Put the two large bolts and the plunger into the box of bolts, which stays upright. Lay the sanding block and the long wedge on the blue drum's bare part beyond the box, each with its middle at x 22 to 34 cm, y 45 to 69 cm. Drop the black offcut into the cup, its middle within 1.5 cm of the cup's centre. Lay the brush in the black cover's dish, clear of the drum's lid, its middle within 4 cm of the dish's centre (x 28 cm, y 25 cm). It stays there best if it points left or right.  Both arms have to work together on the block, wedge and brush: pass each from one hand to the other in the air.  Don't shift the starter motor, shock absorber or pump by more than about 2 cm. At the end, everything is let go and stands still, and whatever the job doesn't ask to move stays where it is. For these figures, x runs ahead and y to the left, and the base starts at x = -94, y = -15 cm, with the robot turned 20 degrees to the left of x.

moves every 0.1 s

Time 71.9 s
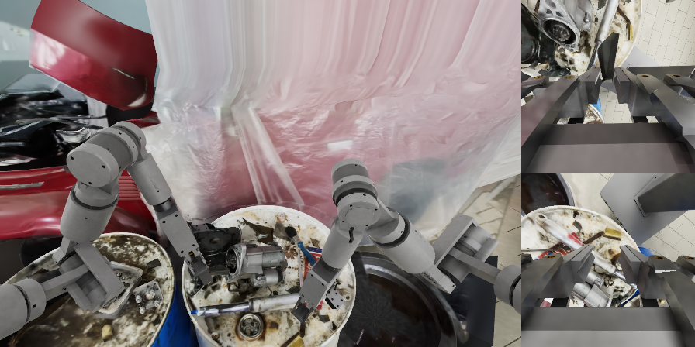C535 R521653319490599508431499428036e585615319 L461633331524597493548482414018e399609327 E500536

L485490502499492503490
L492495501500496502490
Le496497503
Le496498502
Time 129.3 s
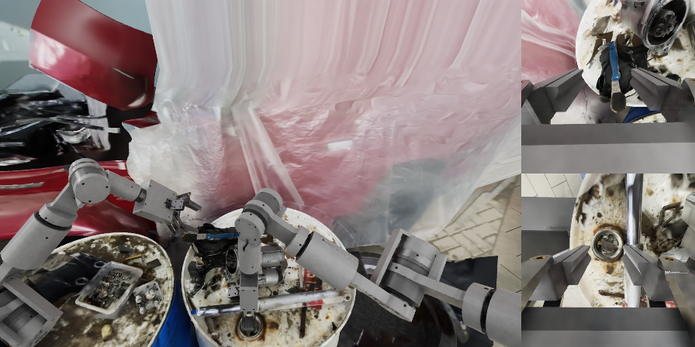C535 R486677328497600500502500600048e556613306 L445648389551579534498541409064e363622312 E500536

R500464500500500500514
R500472500500500500514
R500480500500500500508
R500491500500500500505
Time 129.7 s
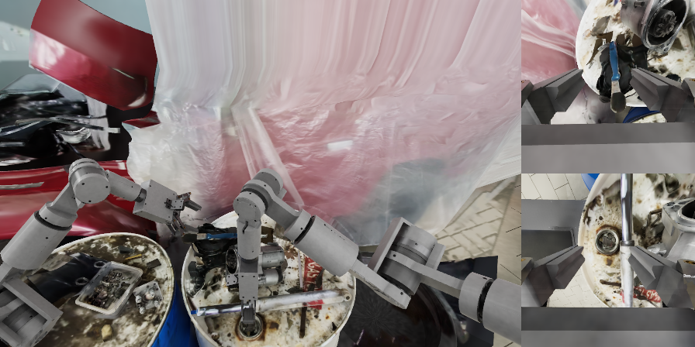C535 R486666328497600500502500600062e555608309 L445648389551579534498541409064e363622312 E500536

hold
hold
hold
hold
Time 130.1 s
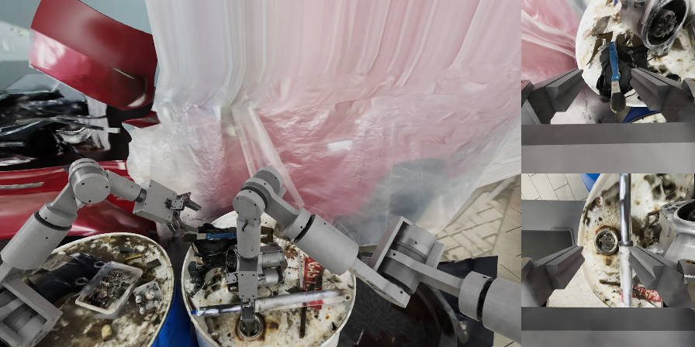C535 R486666329497600500502500600062e554608309 L445648389551579534498541409064e363622312 E500536

hold
hold
hold
hold
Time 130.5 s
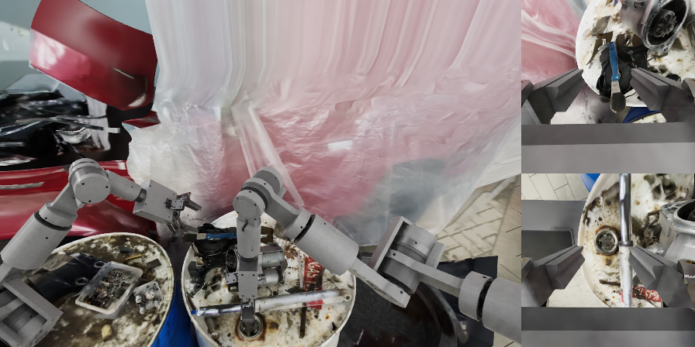C535 R486666329497600500502500600062e554608309 L445648389551579534498541409064e363622312 E500536

hold
hold
hold
hold
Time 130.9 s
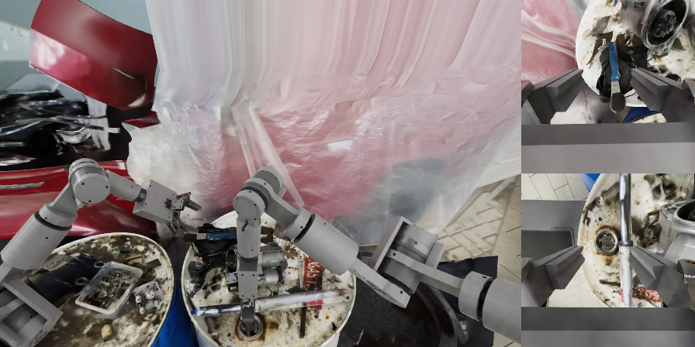C535 R486666329497600500502500600062e554608309 L445648389551579534498541409064e363622312 E500536

done
